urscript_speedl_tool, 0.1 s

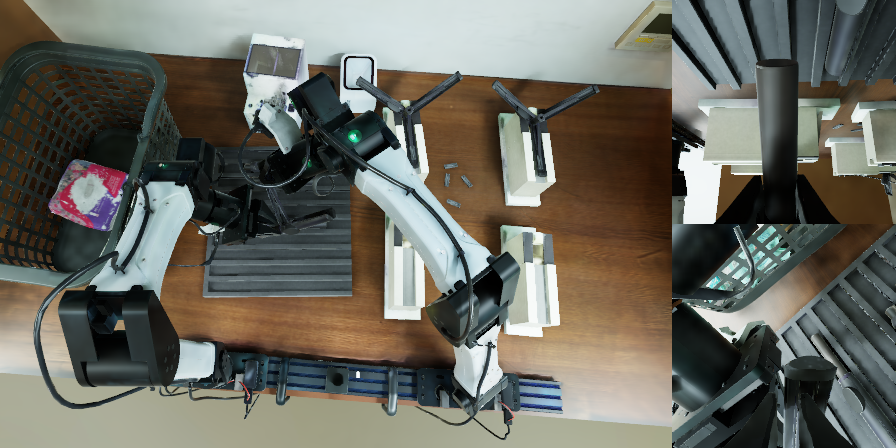R -114 645 289, -72 70 2, 50 49 71, 11. L -113 744 226, 70 71 -4, 5 1 100, 15. Camera 897, 1 95 30, 100 -1 0

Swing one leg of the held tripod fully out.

speedl(in_tool([-0.086, 0.000, -0.097, 0.00, -0.03, 0.02]), a=5) # right
rq_move(255) # right
speedl(in_tool([-0.016, -0.004, -0.010, -0.06, 0.01, -0.03]), a=5) # left
rq_move(255) # left
